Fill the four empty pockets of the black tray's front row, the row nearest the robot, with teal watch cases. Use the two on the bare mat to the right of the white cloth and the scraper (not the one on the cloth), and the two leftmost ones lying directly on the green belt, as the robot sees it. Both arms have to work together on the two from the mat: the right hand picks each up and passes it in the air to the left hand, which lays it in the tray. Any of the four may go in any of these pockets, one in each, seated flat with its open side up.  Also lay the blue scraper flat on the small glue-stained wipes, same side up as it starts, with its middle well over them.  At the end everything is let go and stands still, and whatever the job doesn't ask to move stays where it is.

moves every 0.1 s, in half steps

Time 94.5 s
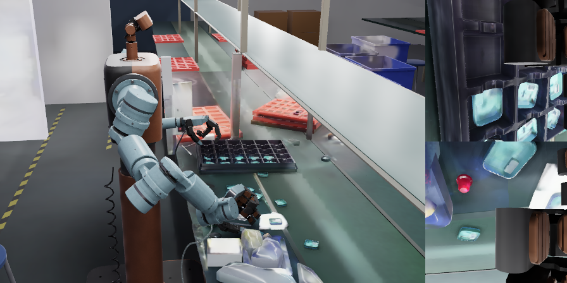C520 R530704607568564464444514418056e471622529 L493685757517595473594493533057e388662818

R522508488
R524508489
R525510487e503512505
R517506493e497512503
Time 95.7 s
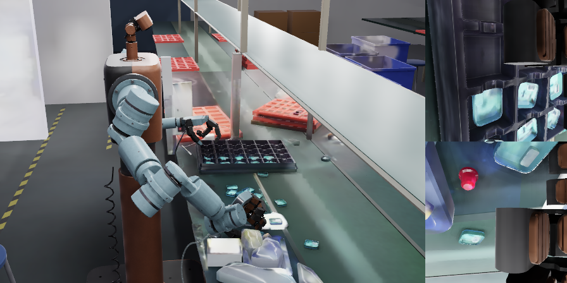C520 R535708605569563464444515418036e473626531 L493685757517595473594493533057e388662818

hold
hold
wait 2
R493478504
R485456508
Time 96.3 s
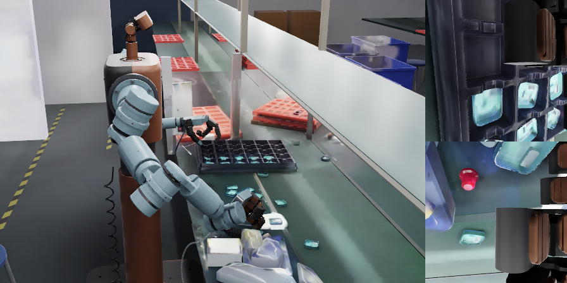C520 R534706605568564464443514419034e472624530 L493685757517595473594493533057e388662818

R488424507
R491400503
R500434500
R502480499
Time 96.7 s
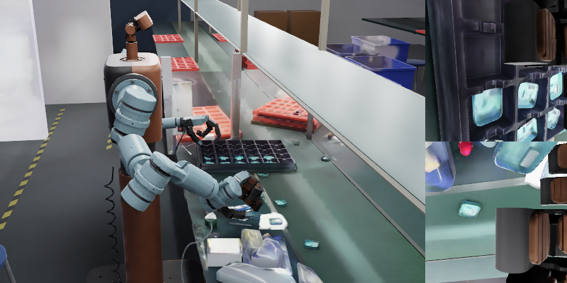C520 R533691607568564465444515419034e466617525 L493685757517595473594493533057e388662818

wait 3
L501500498e499502498
L502504492504502501500e500504494
L503508482510506503500e502508488
L504510472514510502500e503512482
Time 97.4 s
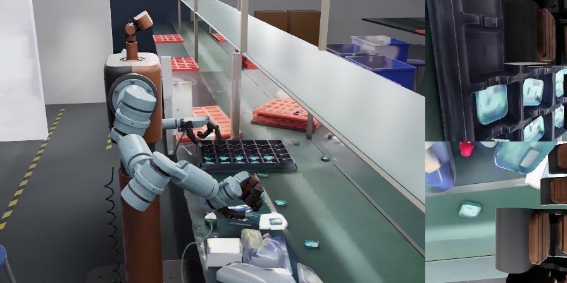C520 R533692607568564464444515419034e466617525 L493687754514596477595493530057e388663816

L505510464516512503500e503514476
L507510458520514502500e505518470
L508510452523518501500e507520464
L510510447525520501500e508520461
